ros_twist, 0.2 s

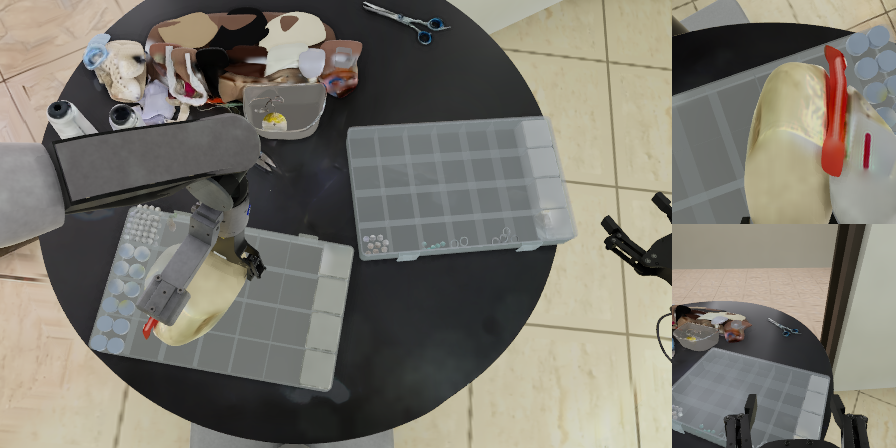R 359 -421 241, 88 38 -28, 39 -92 -1, 70. L 345 97 57, -16 8 -98, 48 88 0, 70. Camera 151 0 857, 30 -8 -95, -2 -100 7

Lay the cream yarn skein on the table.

right_twist: {linear: {x: 0.000, y: 0.000, z: 0.000}, angular: {x: 0.00, y: 0.00, z: 0.00}}
right_gripper: {position: 0.070}
left_twist: {linear: {x: 0.001, y: -0.001, z: 0.002}, angular: {x: 0.00, y: 0.00, z: 0.00}}
left_gripper: {position: 0.064}
